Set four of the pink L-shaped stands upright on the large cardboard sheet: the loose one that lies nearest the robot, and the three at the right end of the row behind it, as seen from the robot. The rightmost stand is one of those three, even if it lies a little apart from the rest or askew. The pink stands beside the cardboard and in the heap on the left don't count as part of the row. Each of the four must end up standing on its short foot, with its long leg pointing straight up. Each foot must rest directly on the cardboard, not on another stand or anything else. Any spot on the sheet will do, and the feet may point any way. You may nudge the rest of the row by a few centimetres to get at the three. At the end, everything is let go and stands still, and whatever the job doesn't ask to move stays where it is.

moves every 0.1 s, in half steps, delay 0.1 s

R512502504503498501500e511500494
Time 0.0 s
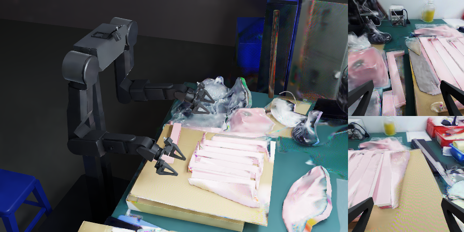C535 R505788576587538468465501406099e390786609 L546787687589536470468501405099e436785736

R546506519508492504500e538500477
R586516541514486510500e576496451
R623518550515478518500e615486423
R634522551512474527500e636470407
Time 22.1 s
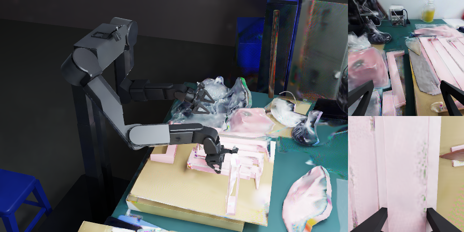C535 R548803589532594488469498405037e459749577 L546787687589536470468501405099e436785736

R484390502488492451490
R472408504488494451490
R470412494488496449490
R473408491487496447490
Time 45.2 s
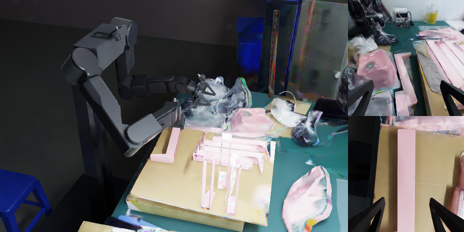C535 R498797654507593537599499484064e458741568 L548782698589535470468501405099e437783744

R498506507
R496506508
R496506508
R498506507
R498506507
R498504505
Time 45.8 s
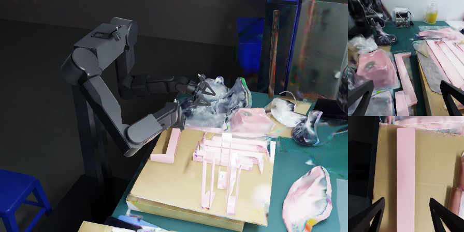C535 R498797654506593537599500484064e458742568 L548782698589535470468501405099e437783744

hold
hold
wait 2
R500518500498500501506
R499536498498500501506
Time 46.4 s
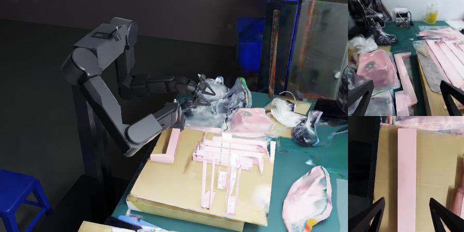C535 R498798655506593537599500484065e458742569 L548782698589535470468501405099e437783744

R497560497
R496574495
R498568494
R499552496
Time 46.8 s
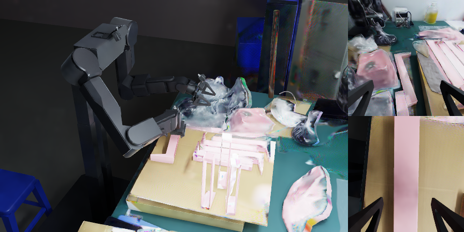C535 R498809655506593537599499485069e457745571 L548782698589535470468501405099e437783744

R501530497
R501520497
R499510498
R500504500
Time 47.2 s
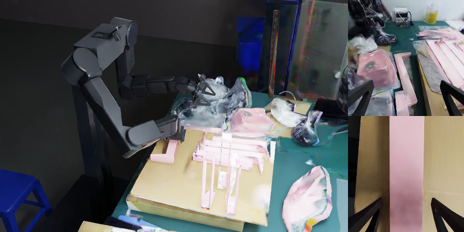C535 R498815654506593536599500484069e457747573 L548782698589535470468501405099e437783744

hold
hold
R500500500501500502460
R500500500501500502460
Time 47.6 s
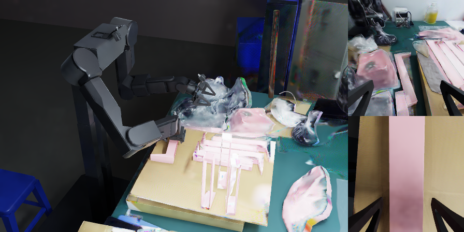C535 R497816654506593536599500484063e457748573 L548782698589535470468501405099e437783744

R502500499500500500460
R502498499500500500463
R500472500500500500463
R502446499500500500463
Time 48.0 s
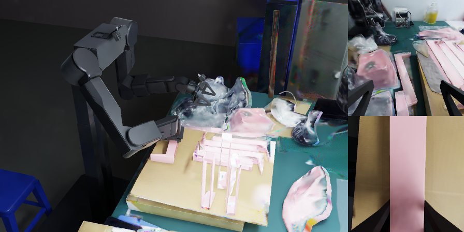C535 R497816654505593536599501484038e457747573 L548782698589535470468501405099e437783744

R509414495518502491490
R520384490535506480490
R525390465540514477490
R521408460545514477490
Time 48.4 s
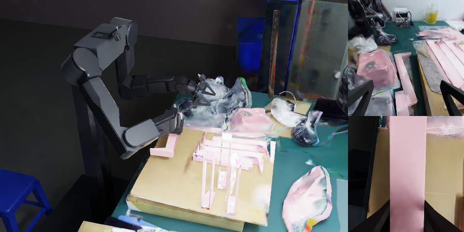C535 R498802655510586550598499481038e453745567 L548782698589535470468501405099e437783744

R516420468547514478490
R510430471548514480490
R508442469550514479490
R513446467551516477490e424524475
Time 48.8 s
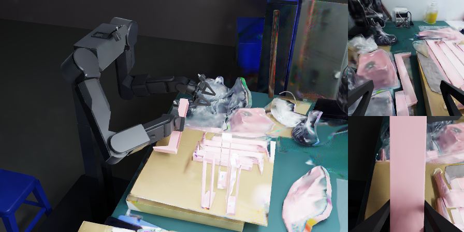C535 R504786652529559575595493469038e441745558 L548782698589535470468501405099e437783744

R515458465551518477490e427532487
R517472464552518479490
R517486460551518481490
R523496453551520481490
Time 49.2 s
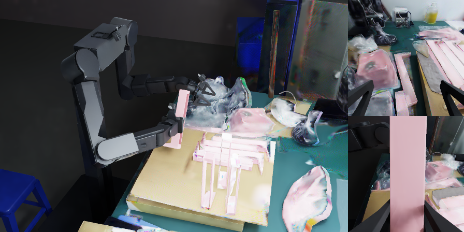C535 R505776650543517589590492458038e430752557 L548782698589535470468501405099e437783744

R523504457551520481490
R524506466553520481490
R523504483545516483490
R521508488536512489490
